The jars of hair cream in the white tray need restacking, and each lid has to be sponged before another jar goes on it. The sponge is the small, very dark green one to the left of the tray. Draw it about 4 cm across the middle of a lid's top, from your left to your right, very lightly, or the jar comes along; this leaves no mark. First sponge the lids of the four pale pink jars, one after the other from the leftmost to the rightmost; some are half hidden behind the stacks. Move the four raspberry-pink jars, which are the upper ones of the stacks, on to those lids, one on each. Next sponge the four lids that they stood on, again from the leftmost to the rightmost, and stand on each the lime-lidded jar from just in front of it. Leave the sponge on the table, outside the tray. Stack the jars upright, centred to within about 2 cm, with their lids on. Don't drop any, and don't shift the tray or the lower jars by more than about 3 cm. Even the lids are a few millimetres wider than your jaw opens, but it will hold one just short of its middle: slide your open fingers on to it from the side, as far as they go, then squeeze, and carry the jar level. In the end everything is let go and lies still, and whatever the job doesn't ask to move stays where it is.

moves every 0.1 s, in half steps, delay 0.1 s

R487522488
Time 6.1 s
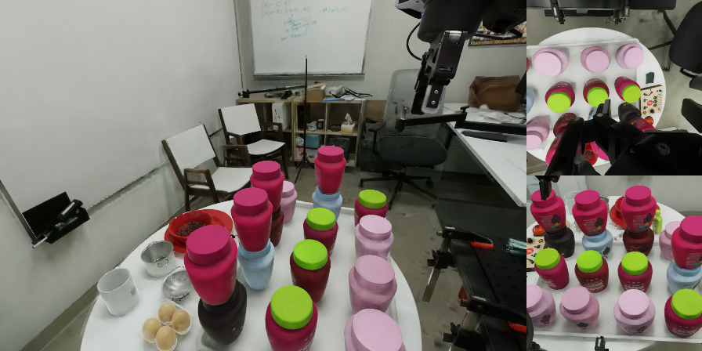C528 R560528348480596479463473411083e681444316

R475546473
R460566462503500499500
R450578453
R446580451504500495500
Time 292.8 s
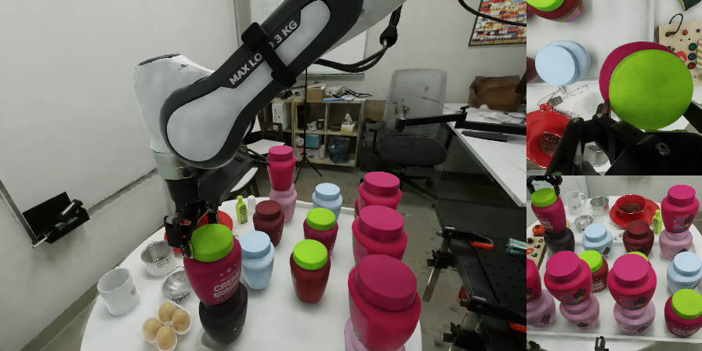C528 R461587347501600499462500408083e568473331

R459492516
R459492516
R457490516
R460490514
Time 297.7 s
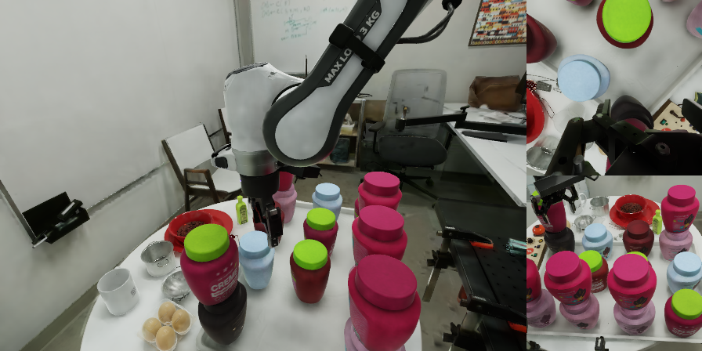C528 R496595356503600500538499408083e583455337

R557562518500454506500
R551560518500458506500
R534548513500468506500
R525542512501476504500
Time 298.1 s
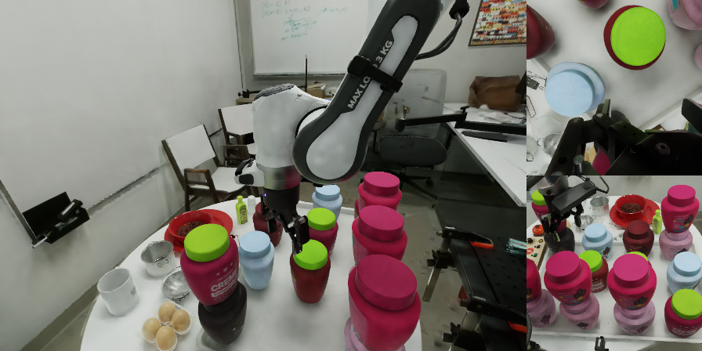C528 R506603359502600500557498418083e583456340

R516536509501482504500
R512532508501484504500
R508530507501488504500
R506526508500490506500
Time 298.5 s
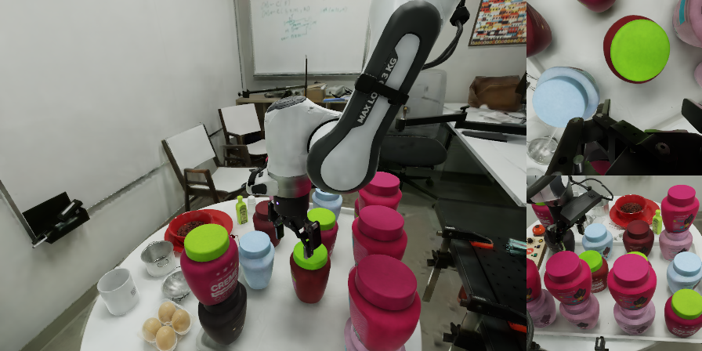C528 R510608360503600500563498423083e583457342

R502522507500492506500
R500518506500494506500
R500518506
R498518506
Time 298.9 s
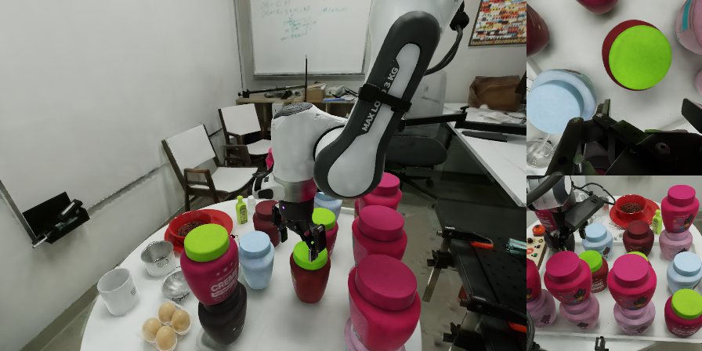C528 R512611361502600500565499424083e582458343

R500518506
R496514505
R492510506
R490506505
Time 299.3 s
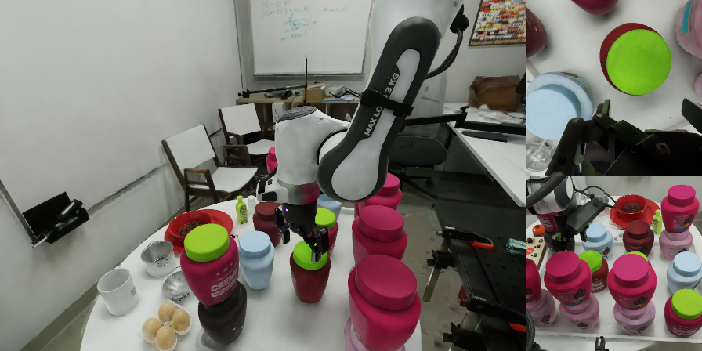C528 R514612361502600500566499425083e582458344

R488504505
R488504505
R488504505
R491504503
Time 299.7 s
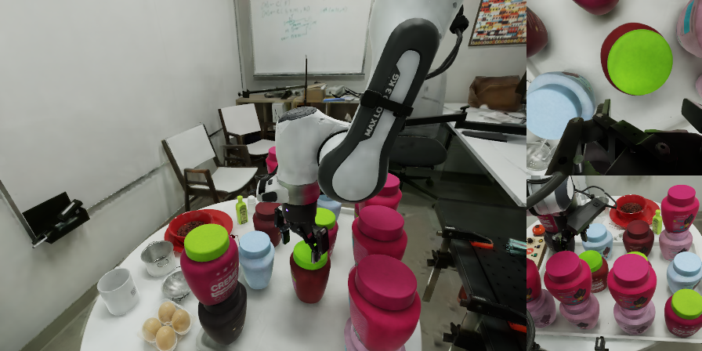C528 R513612361501600500566499425083e582459344

R493504502
R496504501
R496502499
hold
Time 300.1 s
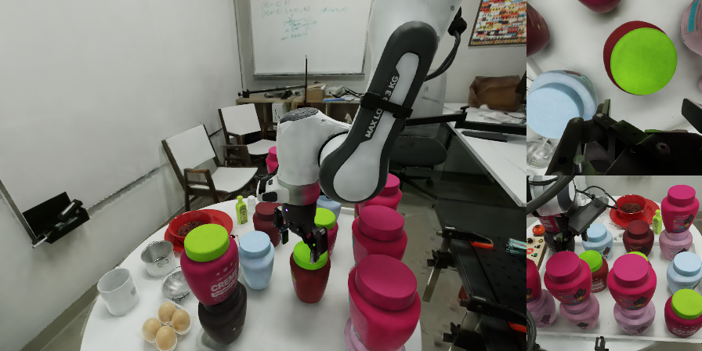C528 R512613362500600500566500425083e581459345

hold
hold
hold
hold
hold
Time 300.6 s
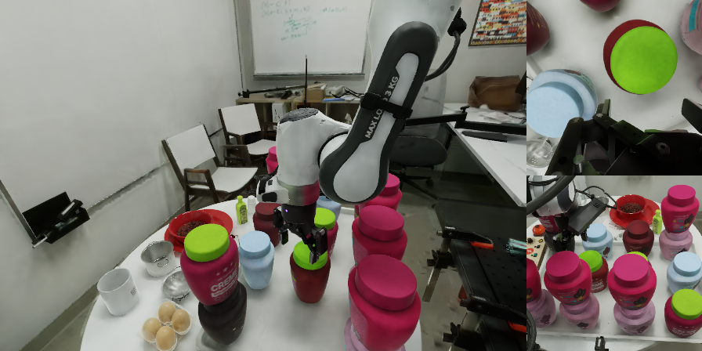C528 R512613362500600500566500425083e581459345

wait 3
R504526499501496498500
R508550496501492498500
R508570496501488498500
R503576499500488500500
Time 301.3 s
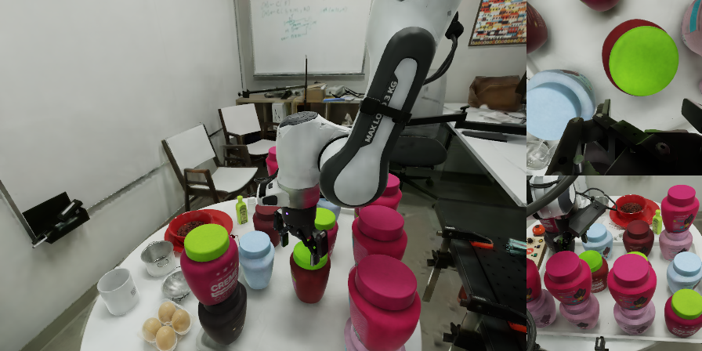C528 R513619361501600500568499427083e579463346

R499568502500488500500
R499548508499490502500
R500528515501492503500
R505508523501494503500
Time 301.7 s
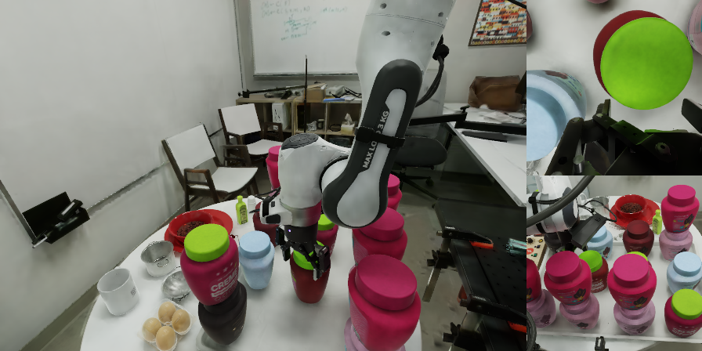C528 R514626360501600499570499429083e575467348

R510496526
R514492528
R515490526
R515490519
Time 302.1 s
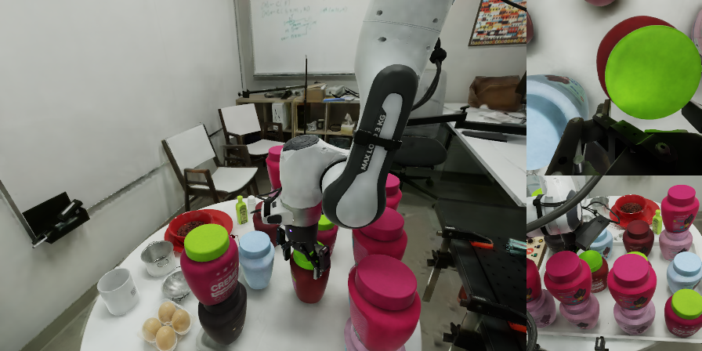C528 R515627363501600499570499429083e575468349

R515490513
R514490509
R514490509
R514490509
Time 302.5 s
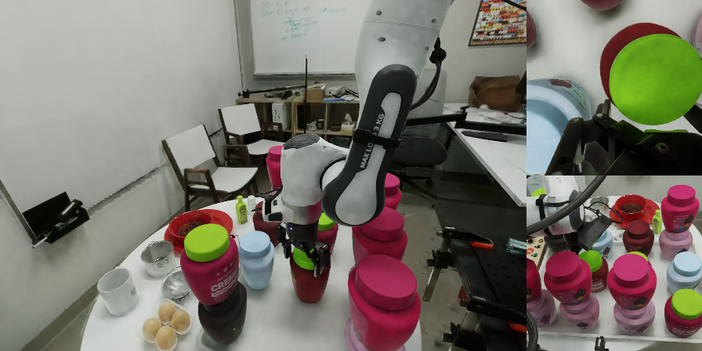C528 R515627364501600499570499429083e575468349

R514490509
R516490509
R516490509
R516490509
R516490509
R517490512
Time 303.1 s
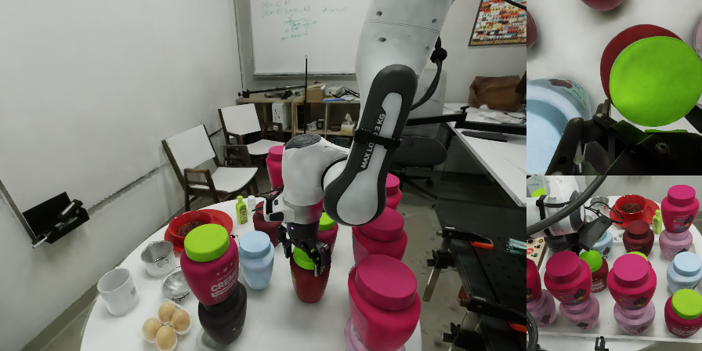C528 R516627364500600499571499430083e576468350

R515490511
R510492507
R507494504
R503494503
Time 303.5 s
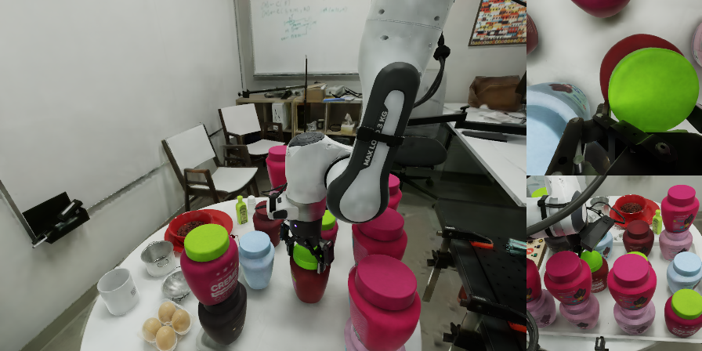C528 R517626366500600500571500430083e577467350

R504494501
R502496501
R502496501
R502496501
R502496501
R502496501
R502496501
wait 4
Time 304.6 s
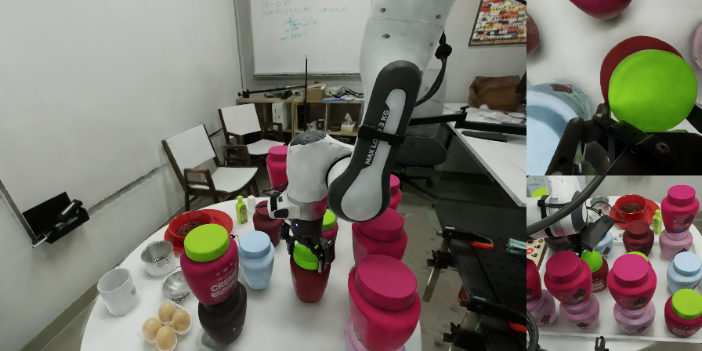C528 R518625366500600500572500430083e577467350

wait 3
R500500500500500500460
R500500500500500500460
R500500500500500500460
hold
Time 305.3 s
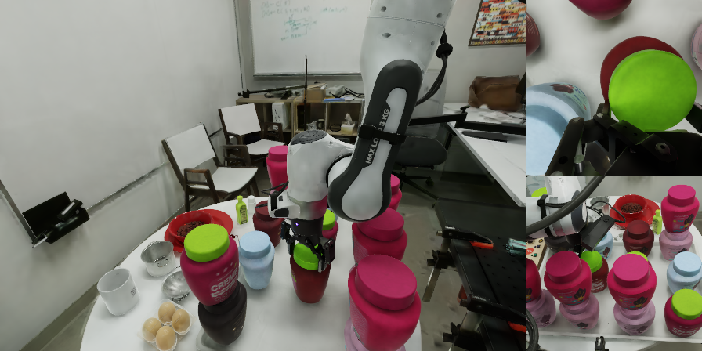C528 R518625366500600500572500430082e577466350

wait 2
R500486500
R500470500
R500442500
R497414501
R493386502
R490368499
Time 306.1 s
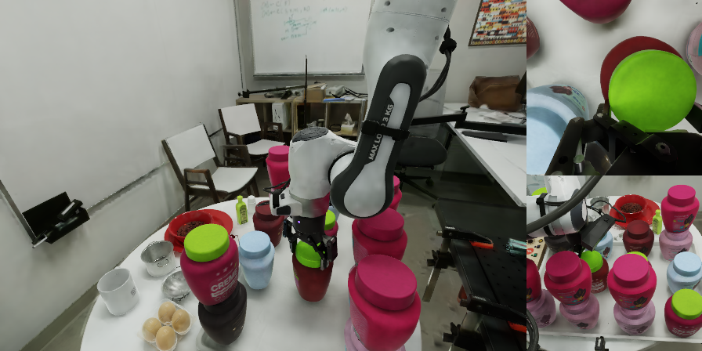C528 R519620367501600500572500430082e581461349

R489360496
R490360491
R493362489
R493366489
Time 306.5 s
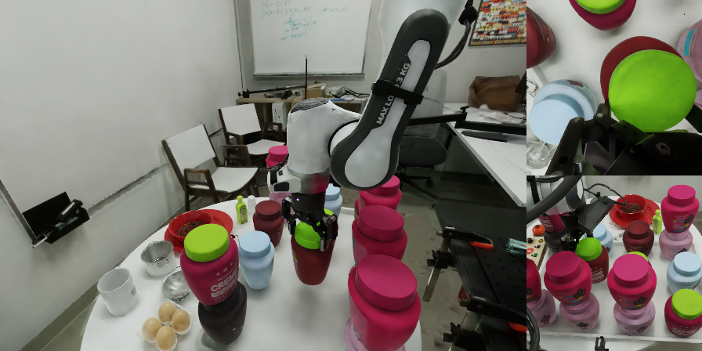C528 R519604367501600501572500430082e590452346

R491368489
R491368489
R489376488
R488386490
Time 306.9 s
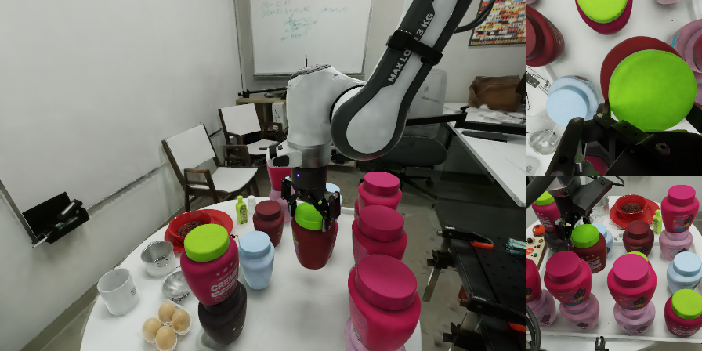C528 R519592367501600501572500430082e597446343

R488412490
R488438490
R487458489
R484468491
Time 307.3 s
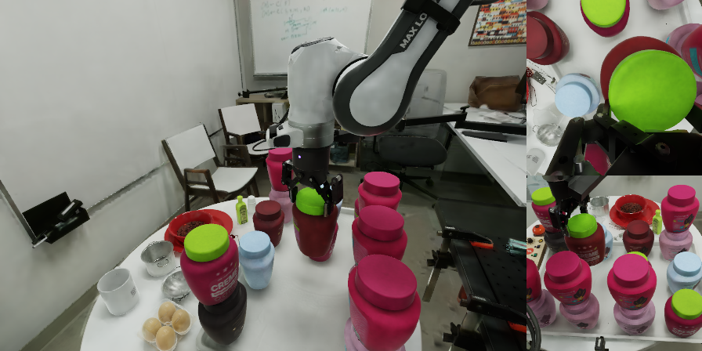C528 R520585367501600501572500430082e602442341

R482470492
R479468493
R478468495
R482472498
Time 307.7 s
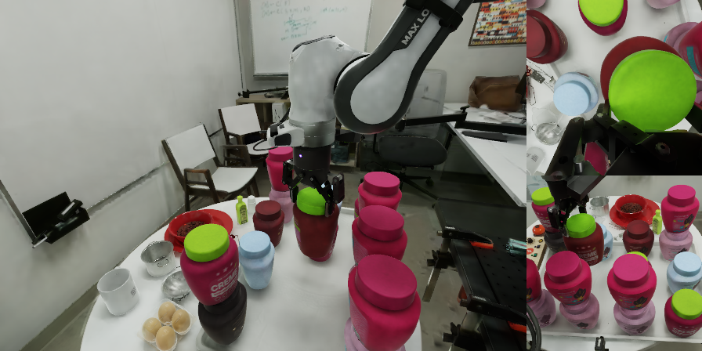C528 R519582366500600500572500430082e604441340

R487482500
R493494502
R499504502
R502510501
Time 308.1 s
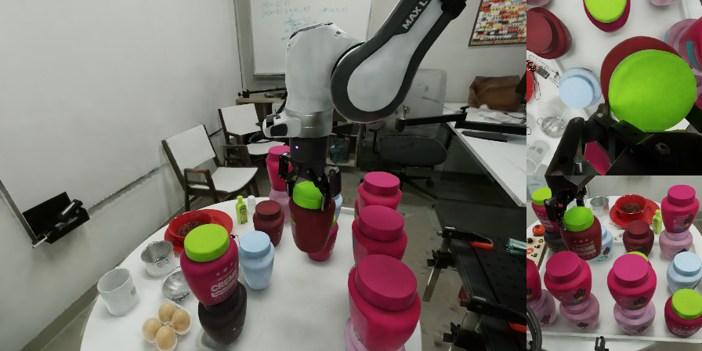C528 R518580366500600500572500430082e605441340

R500510500
R500510500
R498508499
R498508499
R498506499
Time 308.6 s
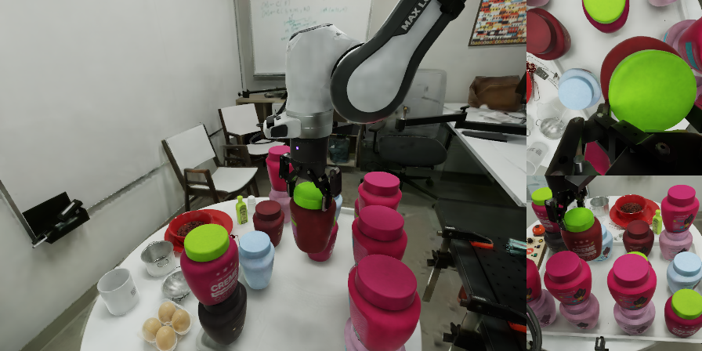C528 R518580366500600500572500430082e604441340

R496504501
R496500501
R493498502
R493498502
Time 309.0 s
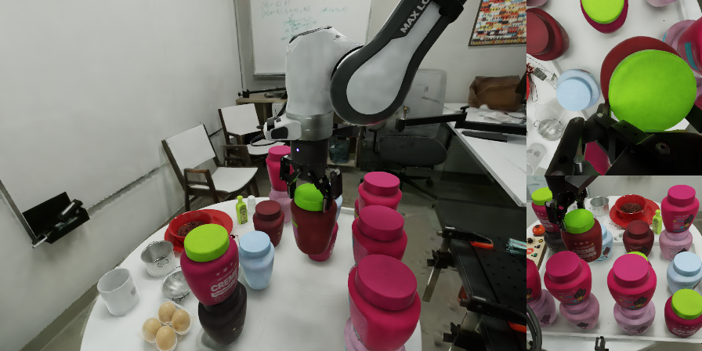C528 R518581366501600500572499430082e604441340

R495498503
R496500501
hold
hold
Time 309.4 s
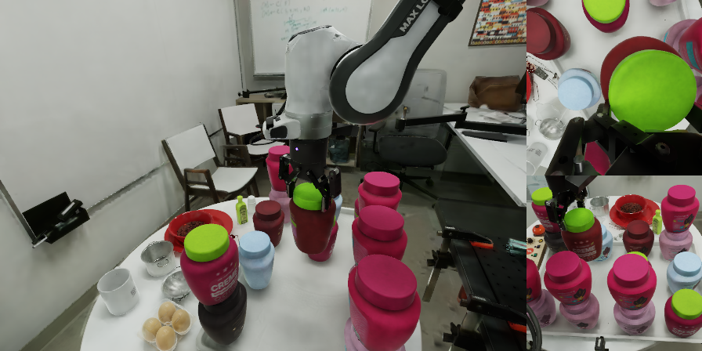C528 R518581366500600500572500430082e604441340

hold
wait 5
R484500505
R465500512
R443502520
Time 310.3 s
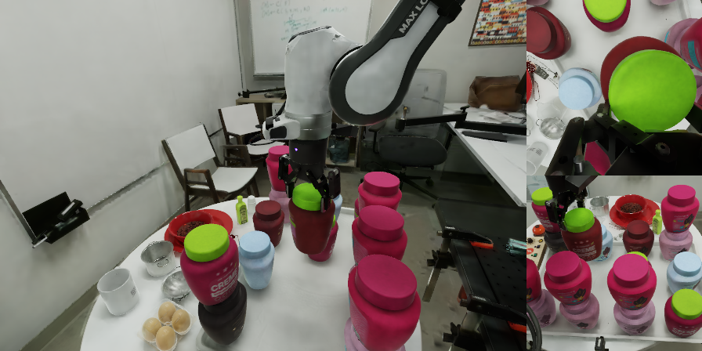C528 R515581367499600500572501430082e602442341

R426504527
R419506529
R416508532500500494490
R416508532500500494490
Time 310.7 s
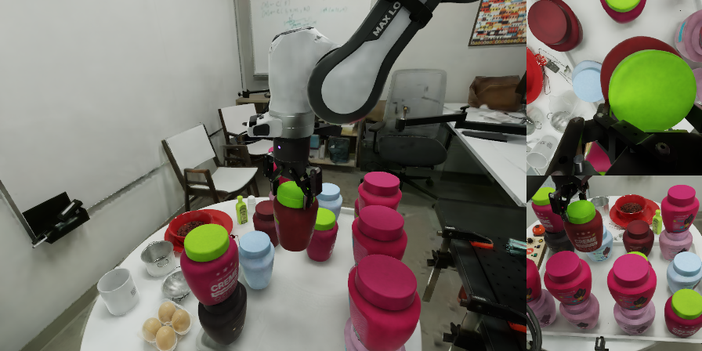C528 R504581370497600500571502430082e597446343

R418508535501500492490
R418508535501500492490
R421508536501500492490
R442508530502500492490
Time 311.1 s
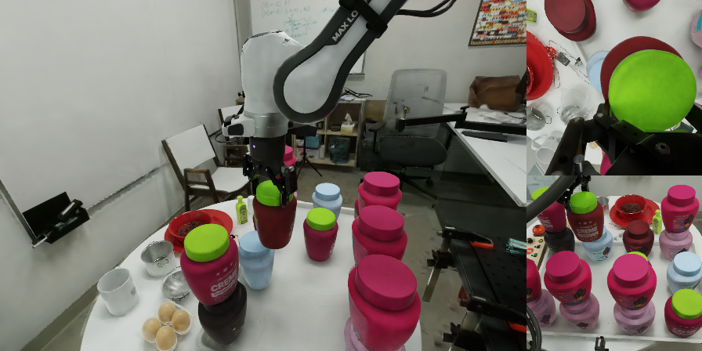C528 R492581374497600499571501430082e590452346

R449512528502500492490
R458516526502498492490
R462516526502498492490
R472514523504498493490
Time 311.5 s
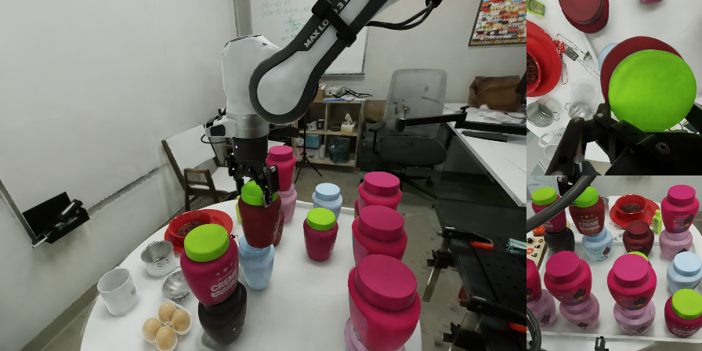C528 R485582376497600498571501430082e585456348

R481518519504498493490
R491520516504498493490
R498522514505498491490
R500522513505498491490
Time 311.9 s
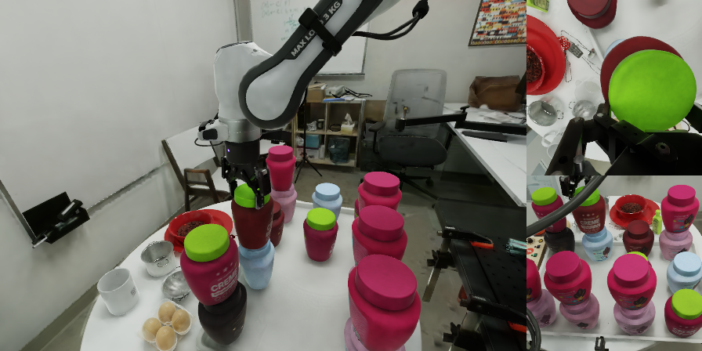C528 R482585377497600498571501430082e582460349

R500522513504500493490
R502516513504500493490
R502514513504500493490
R505514512504500493490
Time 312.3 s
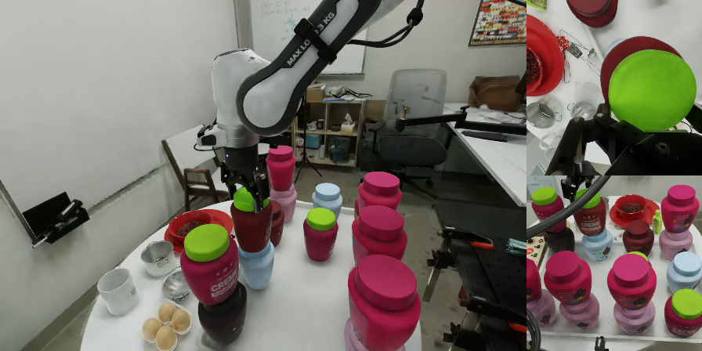C528 R481587377498600498571500430082e581462350

R505510512504500493490
R505508510504500493490
R507508511504500493490
R508508509504500493490
R508508509504500493490
R508508509504500493490
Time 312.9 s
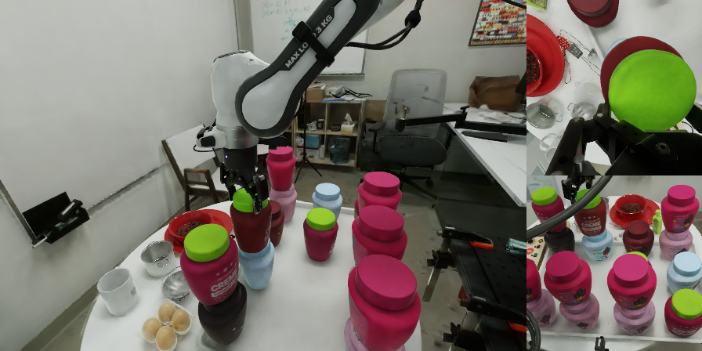C528 R481588377498600498571500430082e580462350

R508508509504500495490
R508506509
R506506506
R506506506
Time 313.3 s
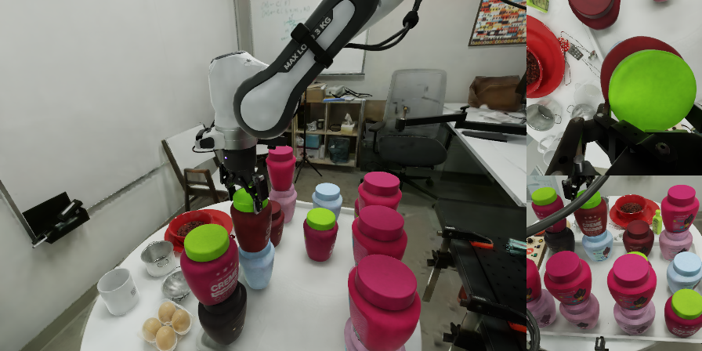C528 R481588378500600500572500431082e580463349

R505504504
R504504501
R504504499
R503504499
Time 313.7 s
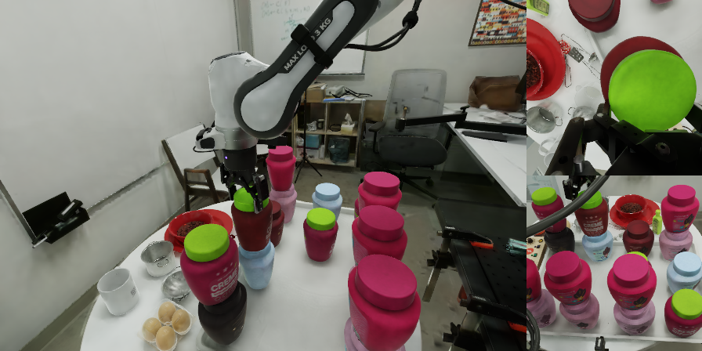C528 R482588379500600500571500430082e580463349

R503504499
R503504499
R503504499
R503504499
R503504499
R503504499
R503504499
R503504499500500500514
R503504499
R503504499
R503504499
